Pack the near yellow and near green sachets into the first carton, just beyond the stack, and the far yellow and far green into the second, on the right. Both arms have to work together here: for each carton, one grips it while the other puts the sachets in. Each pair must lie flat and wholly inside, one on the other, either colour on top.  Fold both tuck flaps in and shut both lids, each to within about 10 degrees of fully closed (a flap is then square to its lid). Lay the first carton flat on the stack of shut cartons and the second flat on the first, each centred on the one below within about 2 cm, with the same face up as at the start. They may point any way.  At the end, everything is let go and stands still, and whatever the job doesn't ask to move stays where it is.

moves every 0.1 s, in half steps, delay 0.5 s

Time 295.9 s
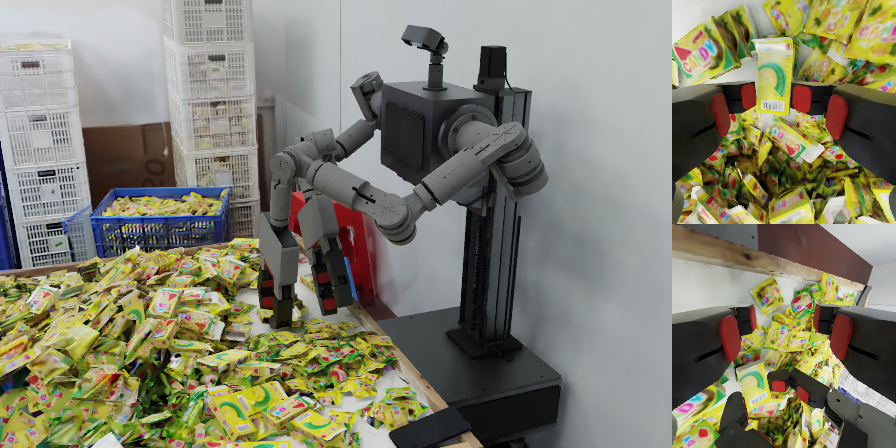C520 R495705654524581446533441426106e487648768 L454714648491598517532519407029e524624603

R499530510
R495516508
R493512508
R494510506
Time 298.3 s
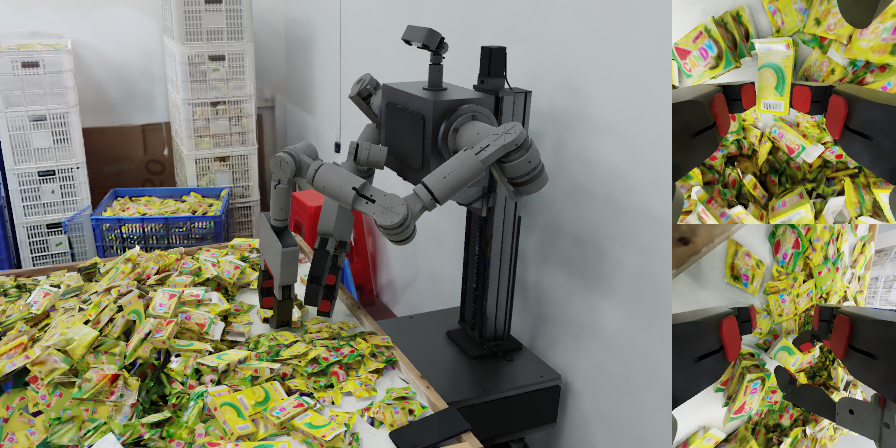C520 R483705653480577440476436427106e509662771 L454714648491598517532519407029e524624603

R509498493502478506500 L502500498502496500500
R517494483501454512500 L504500496504492502500
R521492481503446514500e408474520 L506502494506490502500
R521492481503446516500e405462513 L506502496506490502500
R521490481501446516500 L508502495506488502500
R517492483503450514500 L508502495506488502500
R511502487501470508500 L504500496504494502500
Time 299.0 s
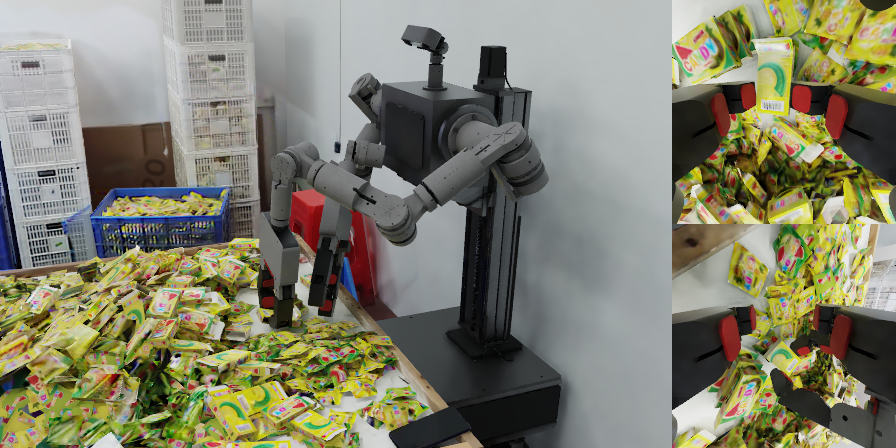C520 R485705652485578439487437423106e505661771 L454714648490598518533520408029e525625602

R503510488500488502500
R500514494
R500512500
R500512504
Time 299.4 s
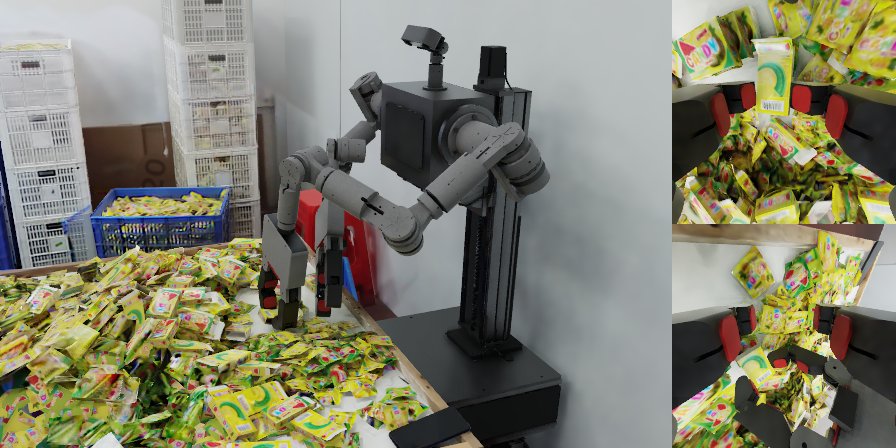C520 R489704648501578438525439424106e490655774 L456714647487597522540525412029e529629597

R498512504
R498510502
R500512502e512510503
R493508510500514500500e522518504
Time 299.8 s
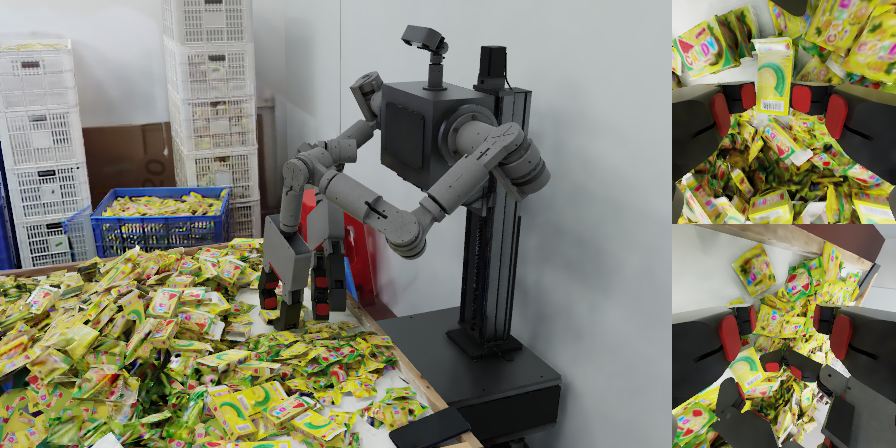C520 R490706646505578438533440427106e486652773 L456714647486597522541526412029e530631596

R487504515500526500500
R483500517500530500500
R485500517500530498500
R483502519502530498500
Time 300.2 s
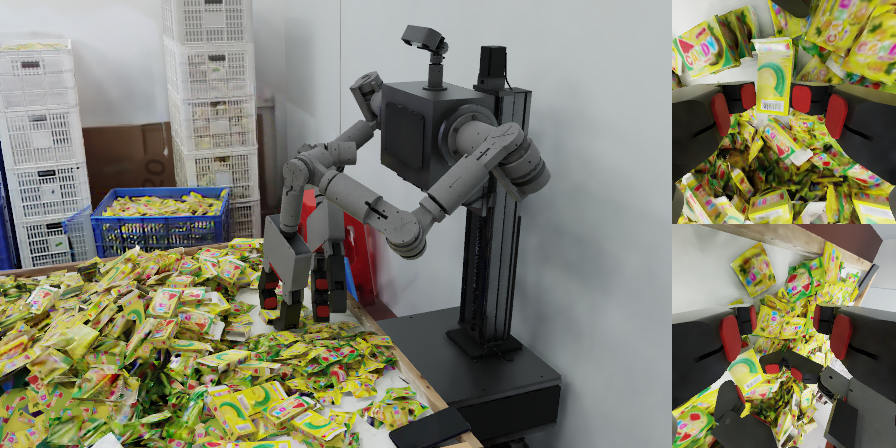C520 R490707646505578437533439428106e487654774 L456714647486596522541526413029e530631596

R483502519502530500500
R485500517500530500500e506500494
R483500517500530500500e494494494
R489484511500516500500
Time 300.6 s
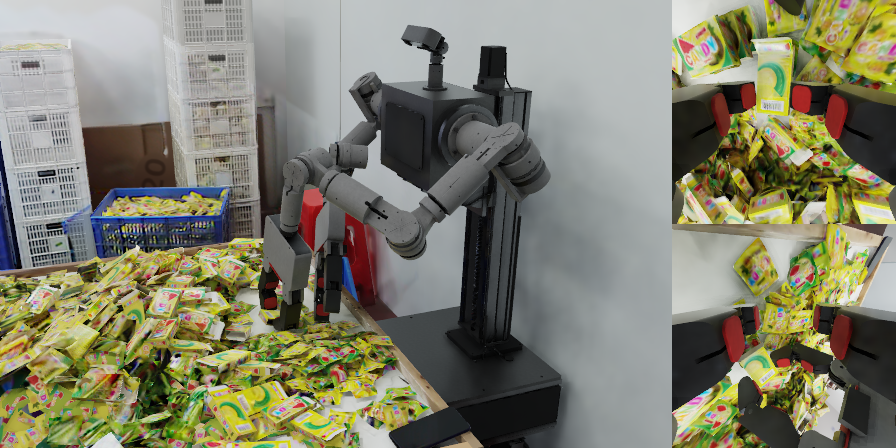C520 R488707649495577437520439423106e492658775 L456714647486596522541526413029e530631596

R500466504
R518478507502480502500
R533492514504460502500e454492529
R541500519504454500500e452492533
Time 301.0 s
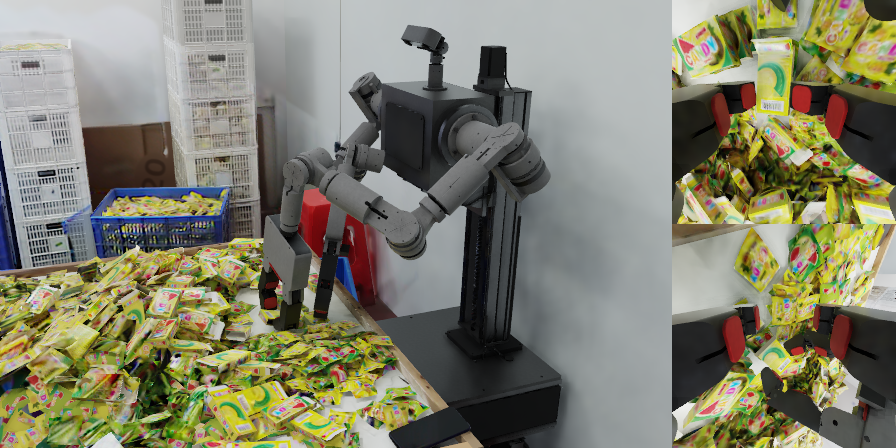C520 R484707652481578440500439421105e496659773 L456714647486596522541526413029e530631596

R537498519502456502500
R537498519502454502500
R537498517502454502500
R523498510502474500500
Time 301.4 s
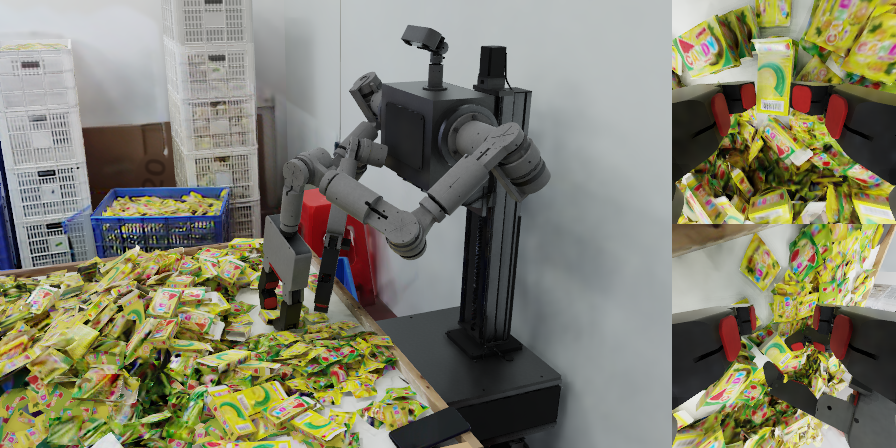C520 R486704655484579440506440420106e493657773 L456714647486596522541526413029e530631596

R506498502e504500496
Re510506497
hold
hold
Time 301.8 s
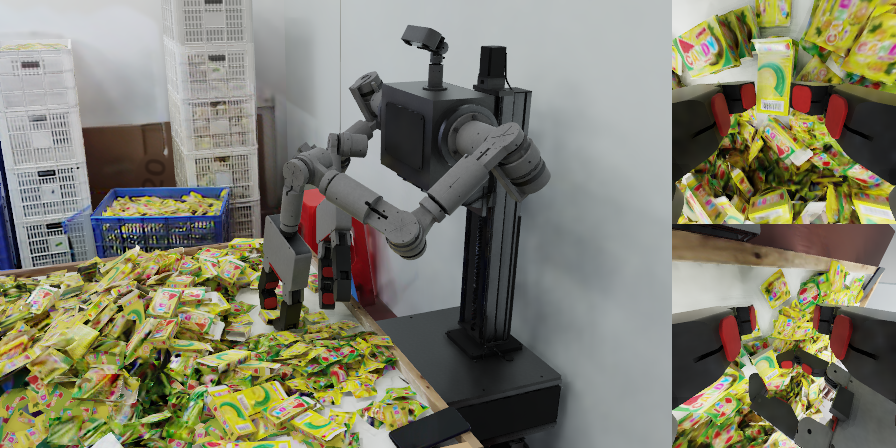C520 R494704659504580440534443425106e484655779 L456714647486596522541526413029e530631596

hold
hold
R492504501491498509500 L498500504500506500500
R484506503483494517500 L498502506502514500500
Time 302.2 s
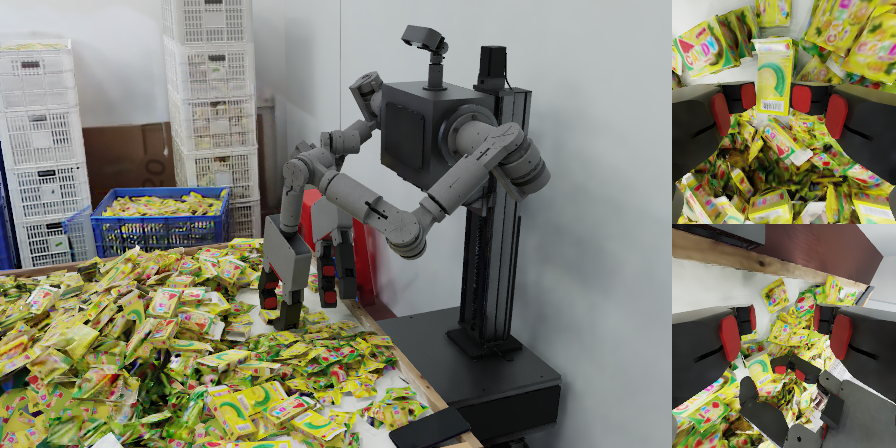C520 R496703659508580441539443428106e483655780 L456714647486596522541526413029e530631596

R488514503489496511500 L498502506502516500500
R490518503 L498500506502516500500
R494512504e517516509 L500502502500508500500
R498508506e520516507
R498506504
R498508506
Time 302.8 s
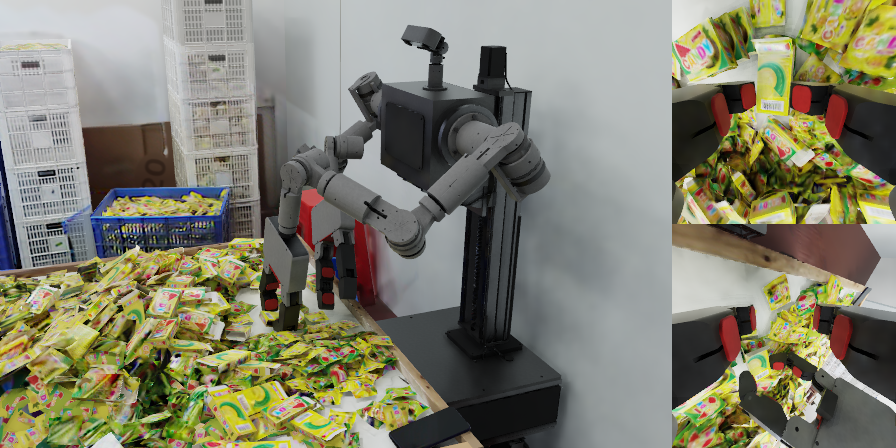C520 R494705660504577436545441432106e484658785 L456715646488597523536526410029e530630596

R500508506
R500508506
R497508508
R497510508
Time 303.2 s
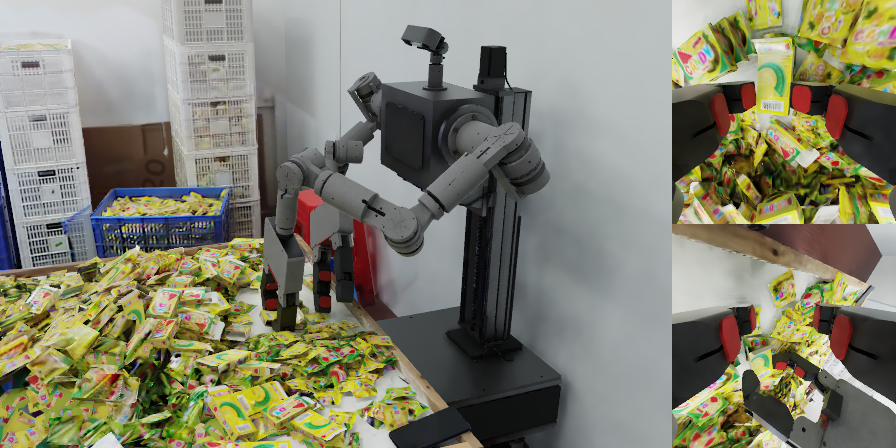C520 R493707661503576435546441433106e486661788 L456715647489596524532527409029e529629596

R502508506
R506504504
R508502503
R508502503
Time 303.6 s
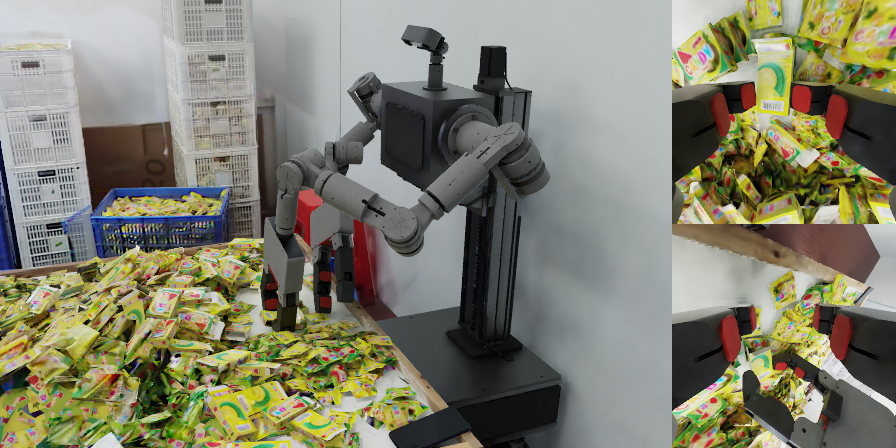C520 R493707661503575434546441434106e487662789 L456715647489596524532527409029e529629596

R502502498e514508497
R496502494500502500500e513506493
R497502490500504500500
R495502490
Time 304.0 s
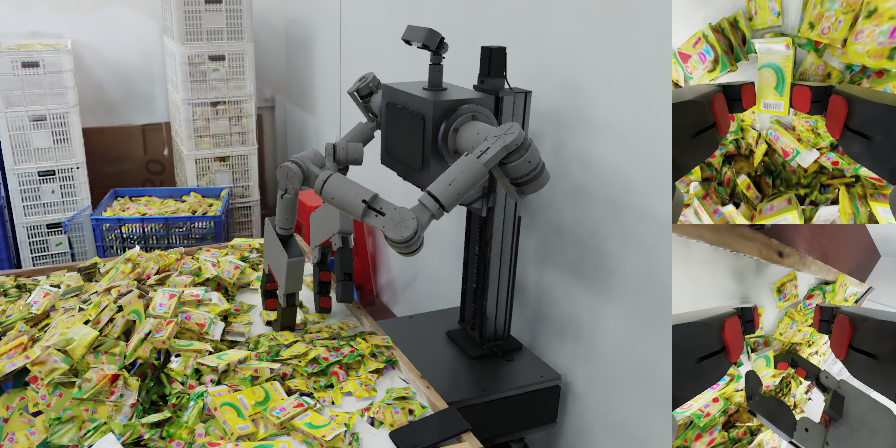C520 R492708662503575434547441434106e487663790 L456715647489596524532527409029e529629596

R495502490
R495502488500504500500
R496500494
hold
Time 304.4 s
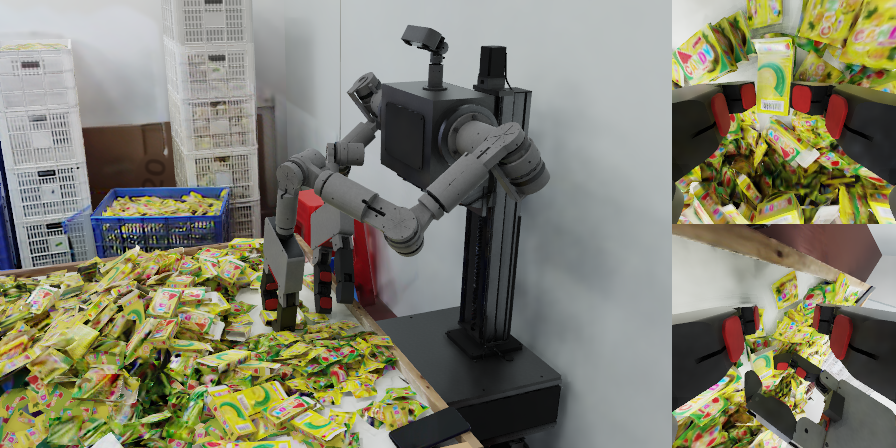C520 R492708661502575434546441434106e489664789 L456715647489596524532527409029e529629596

hold
hold
R496502496 L498498500502502498500
R493502491 L498498502502504498500
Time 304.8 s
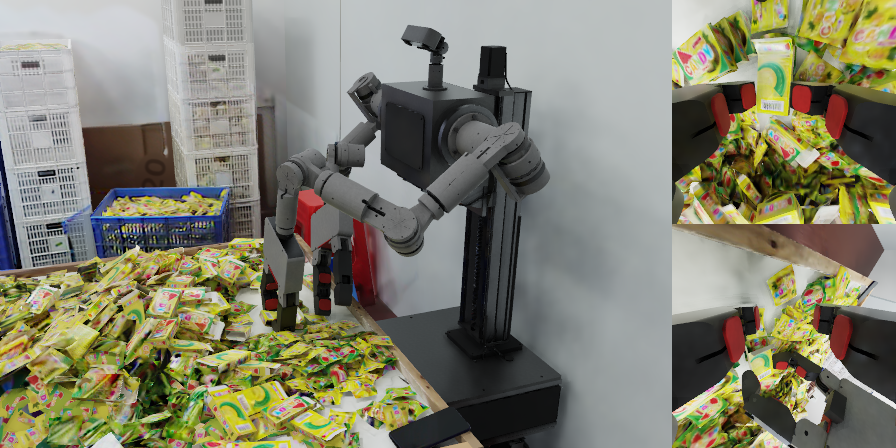C520 R492708659501575434544440433106e489663787 L456715647489596524532527409029e529629596

R491502489 L498498504500504498500
R491502489 L498498504500504496500
R491500491
R488500493
R486502493
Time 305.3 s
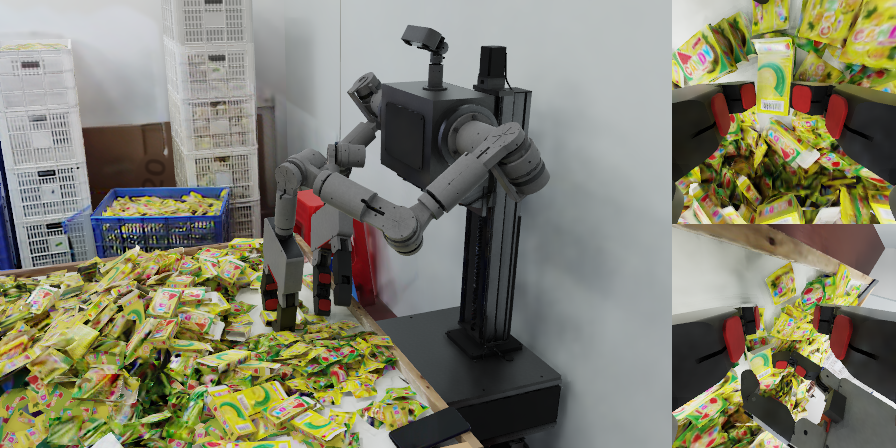C520 R491708658501575434544440433106e489663787 L456715646490596525531527409029e529628596

R488502493
R488500493
R486502493
R492502497
